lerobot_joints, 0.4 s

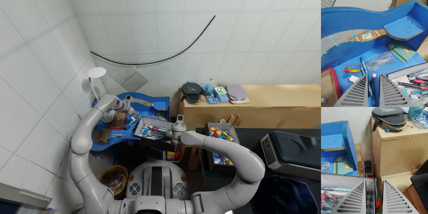R joints 96 -42 -145 -133 175 -1 -58, 548 -185 171, 69 -13 -72, -19 -98 0, 38. L joints -69 30 134 -66 -117 63 -18, 678 172 175, 45 -26 -85, -50 -87 0, 26. Camera -73 -59 1041, 69 2 -73, 0 -100 -2
{"right_j1.pos": 95.7, "right_j2.pos": -41.8, "right_j3.pos": -145.2, "right_j4.pos": -132.9, "right_j5.pos": 174.8, "right_j6.pos": -0.6, "right_j7.pos": -58.2, "right_grip.pos": 32, "left_j1.pos": -68.6, "left_j2.pos": 30.0, "left_j3.pos": 133.6, "left_j4.pos": -66.1, "left_j5.pos": -117.3, "left_j6.pos": 62.8, "left_j7.pos": -17.6, "left_grip.pos": 21}

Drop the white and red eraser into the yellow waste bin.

{"right_j1.pos": 99.9, "right_j2.pos": -44.9, "right_j3.pos": -147.1, "right_j4.pos": -124.1, "right_j5.pos": 172.2, "right_j6.pos": -20.5, "right_j7.pos": -50.8, "right_grip.pos": 33, "left_j1.pos": -68.6, "left_j2.pos": 30.0, "left_j3.pos": 133.6, "left_j4.pos": -66.1, "left_j5.pos": -117.3, "left_j6.pos": 62.8, "left_j7.pos": -17.6, "left_grip.pos": 21}
